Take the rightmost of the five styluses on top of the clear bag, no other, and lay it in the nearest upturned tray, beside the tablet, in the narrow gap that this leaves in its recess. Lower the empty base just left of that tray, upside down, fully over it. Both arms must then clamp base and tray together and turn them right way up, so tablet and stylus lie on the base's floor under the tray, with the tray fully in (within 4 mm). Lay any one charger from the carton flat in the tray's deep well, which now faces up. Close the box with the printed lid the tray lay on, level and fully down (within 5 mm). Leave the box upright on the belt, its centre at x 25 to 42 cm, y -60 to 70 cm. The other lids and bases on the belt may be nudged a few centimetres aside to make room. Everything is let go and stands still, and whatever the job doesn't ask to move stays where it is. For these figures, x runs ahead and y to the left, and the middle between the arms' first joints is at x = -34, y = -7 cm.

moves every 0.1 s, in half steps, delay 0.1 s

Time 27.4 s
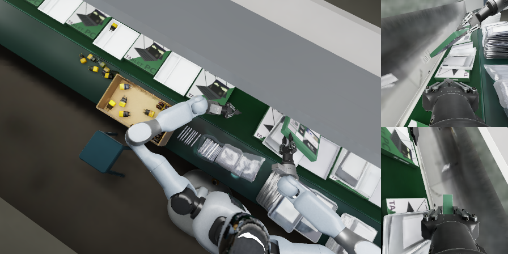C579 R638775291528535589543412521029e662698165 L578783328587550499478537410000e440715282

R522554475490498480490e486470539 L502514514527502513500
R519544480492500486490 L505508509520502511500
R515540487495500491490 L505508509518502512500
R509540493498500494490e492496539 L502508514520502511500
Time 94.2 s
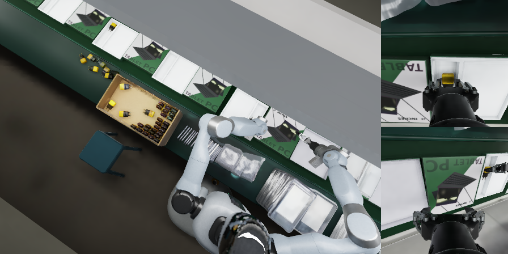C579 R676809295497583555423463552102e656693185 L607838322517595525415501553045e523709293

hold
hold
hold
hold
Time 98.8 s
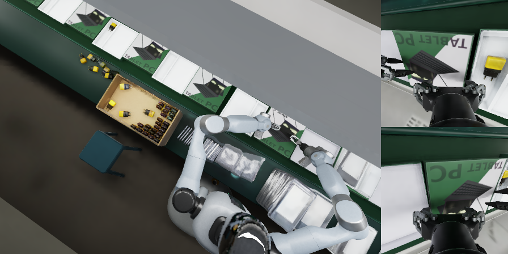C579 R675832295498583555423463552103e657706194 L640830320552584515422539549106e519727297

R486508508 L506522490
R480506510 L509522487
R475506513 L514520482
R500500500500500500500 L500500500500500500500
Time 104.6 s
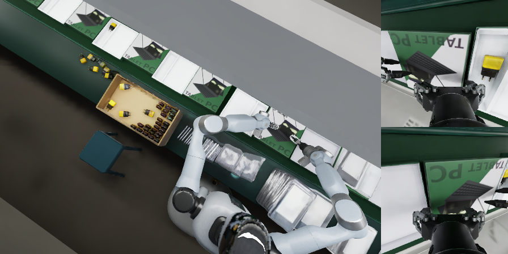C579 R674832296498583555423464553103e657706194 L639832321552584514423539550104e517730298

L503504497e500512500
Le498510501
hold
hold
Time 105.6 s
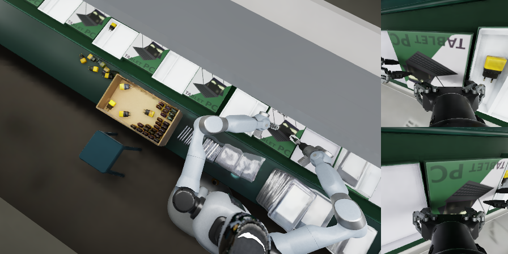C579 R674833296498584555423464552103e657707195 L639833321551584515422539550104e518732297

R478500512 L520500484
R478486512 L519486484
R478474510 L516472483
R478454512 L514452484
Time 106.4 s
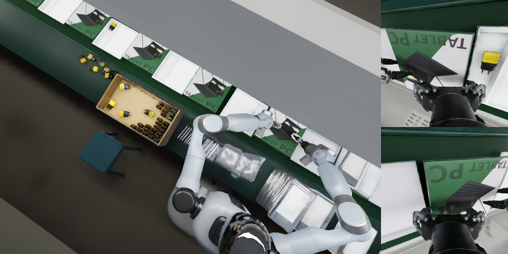C579 R671822298499584554423465554103e655700194 L636822324550585517421537549105e513726299

R421472543505498505500 L456468514
R430484534505496503500 L467482507e458494507
R432488533505496503500 L469486507501504498500
R428490541505498503500 L463486508
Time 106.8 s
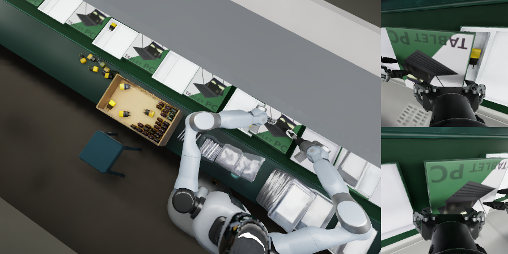C579 R661820304499583556423463553103e653698197 L626819329550585518421536549105e504723300

R417490544504496505500 L454488515500504500500
R416492542504496505500 L454488515502504499500
R418492541505498505500e490508524 L454486515
R418492539505496505500e490510524 L454488513
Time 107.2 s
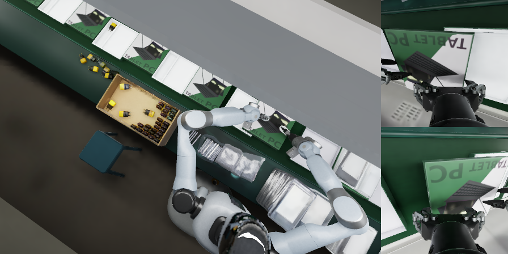C579 R650819311499582558424462552103e651698201 L615818335549585520420534550105e495721301

R418494539505496505500 L456488514501502498500
R418492541505496505500 L455486517
R418492539504496505500 L456488514501504498500
R418492539503498503500 L457486516
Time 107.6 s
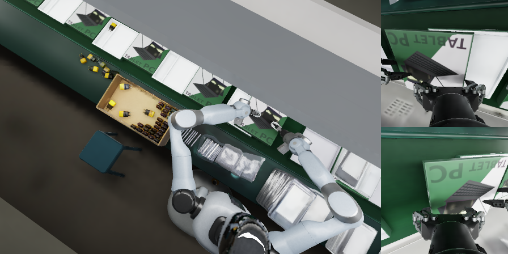C579 R636819318497581559424460551103e647699207 L601817343549585522420533550105e483720300

R418492541505498503500 L455488517502504499500
R421492538505496505500 L459488516
R432494531504496505500e493518519 L471490506
R442494529e495520514 L478492502
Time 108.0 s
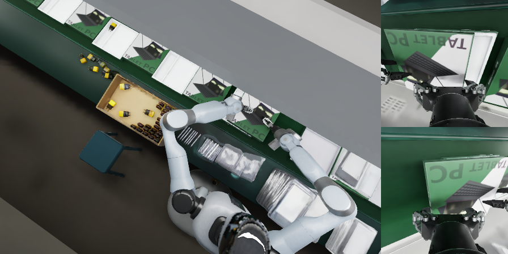C579 R626819323497580560424459550103e644701212 L591816348547585523420531551105e476719299

R447492525 L484492500
R454492521 L491494496
R467492515 L504492491
R468492513e504516501 L505494488e499486498
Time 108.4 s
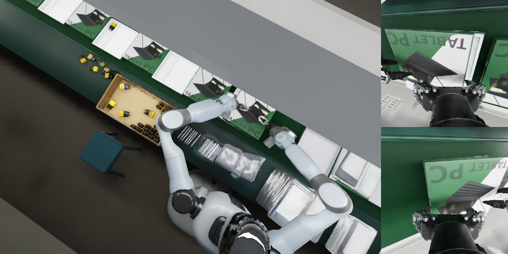C579 R621819326496580560424459550103e644703214 L586816351547585523420531551105e472719298

R468492513e506518500 L503494489e499486498
R464492514 L504494491
R469492515 L506494490
R467492515 L504494491
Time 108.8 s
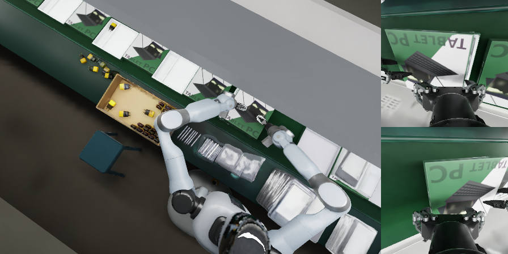C579 R618820327497580560424459550103e644706214 L583817352547585523420531551105e471717298

R466494513 L504494491
R470492512e506518500 L507494488
R475492509e508516498 L513494486
R479490508 L517492485
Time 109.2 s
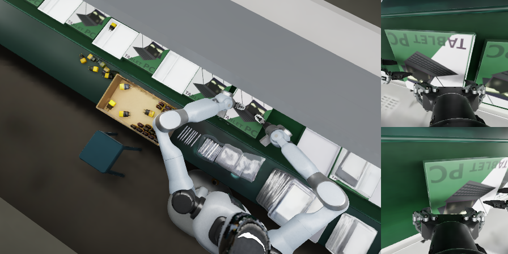C579 R616820328497580560424459550103e644707215 L581817353547585523420531551105e470718298

R481490507 L519492484
R481490507 L519492484
R481490507 L519492484
R481490507 L519492484
R481490507 L519492484
R481490507 L519492484
R479504508505498503500 L517506485501504496500
R477516508507498502500 L515518487503504495500
R475522509 L513524486
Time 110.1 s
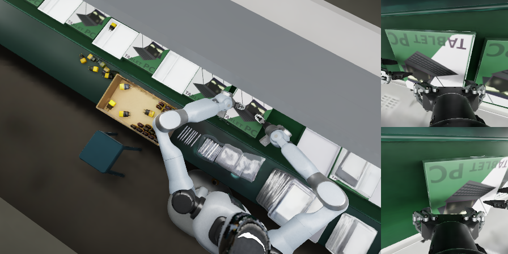C579 R616822329497578562424458550103e644709215 L581818353548584525420531552105e470718298

R475520509504498501500 L513522488
R480508518e504528505 L519512495499504496500
R482504517e505528503 L522508496
R482500517500498508500 L522504496498504499500
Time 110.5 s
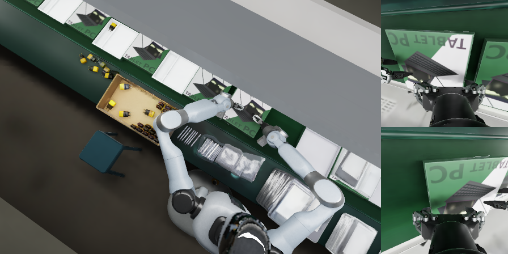C579 R616826330498578563424459550103e644714217 L581822355548584525420530552105e471720298

R482498517498498509500 L519502495496504501500
R478496519498498507500 L512500492494504502500
R472494518500496506500 L509500493494502500500
R467492517502496506500e499518504 L507498496
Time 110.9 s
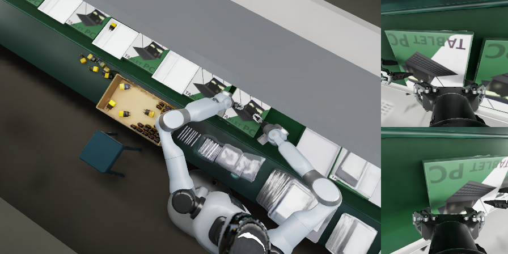C579 R615828331496580560425458551103e644717217 L580824356546586523419530551105e473720299

R467492515e501520502 L507498494e509488502
R467492515501498502500 L504504493495504495500e506490500
R466492513498498501500 L505506495495502495500
R466494512498496499500 L507510496494502493500
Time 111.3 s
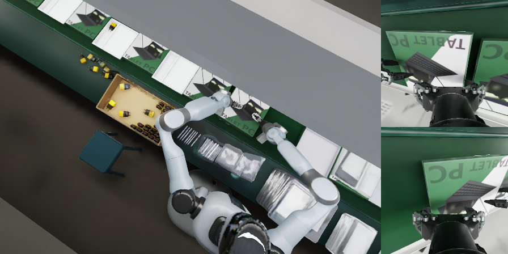C579 R614829332498581558425460552103e643719218 L579825356547586520420532551105e473720299

R468498511498496499500e491514511 L509516493493502491500
R469502509499496498500e496520507 L510518493495502491500
R469504509 L512518490496502493500
R472510506501496504500 L513518488496502495500
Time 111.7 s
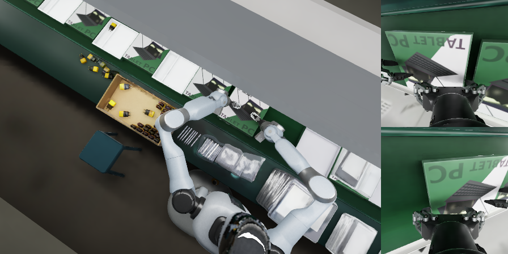C579 R614830333501582557423464553103e642721220 L579829357551584518421536550105e473722299

R474512505 L515516487
R480506501 L510508493
R487500497e511518489 L503500497e506490500
R494498493e518518483 L498496501e504488499
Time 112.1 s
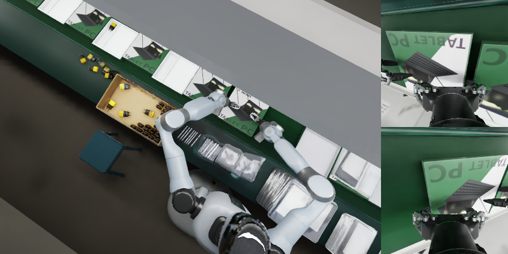C579 R614832333500582557422464552103e643722219 L578832356552584517422538550105e473723299

R499498490 L493496506
R501472487 L491470507
R503444489 L488444503
R502418485 L483420498
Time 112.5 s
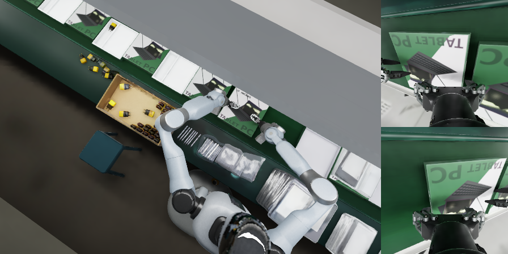C579 R614827330498582557423463551103e646721215 L576827357552584517422538550104e470719298

R501412473 L480414487
R497408459 L469406484
R495402454 L464400477e443444468
R494438471 L479436485e469460477
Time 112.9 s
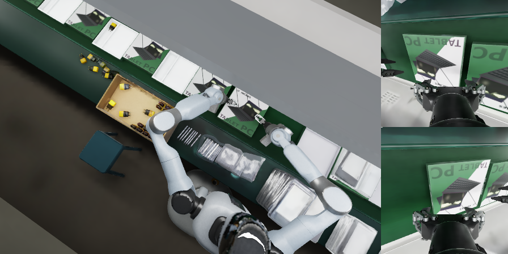C579 R615810323498582557423463552103e650712209 L569809355552584517422539550104e462713294

R495478489 L496478493
R496502495 L500504494
R499502496
hold
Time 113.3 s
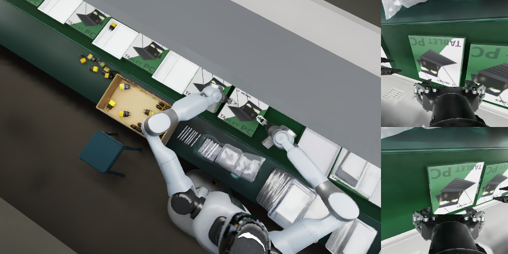C579 R614806322498582557423462551103e651708206 L569806354552583517423538550104e459709292

hold
hold
hold
hold
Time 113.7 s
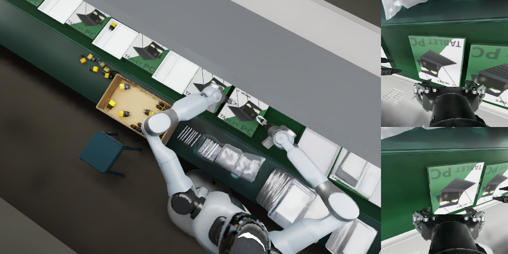C579 R614806322498582557423462551103e651708206 L569806354552584517423538550104e459709292

hold
hold
hold
hold
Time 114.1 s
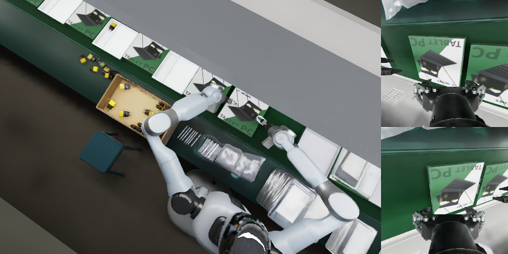C579 R614806322498582557423462551103e651708206 L569806354552584517423538551104e459709292

hold
hold
hold
hold
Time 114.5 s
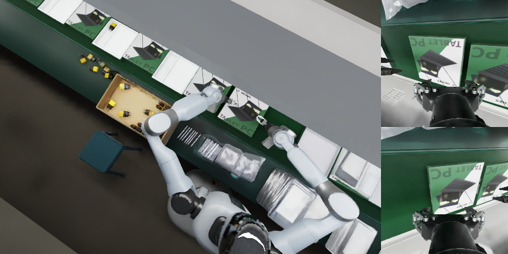C579 R614806322498582557423462551103e651708206 L569806354552584517423538551104e459709292

done
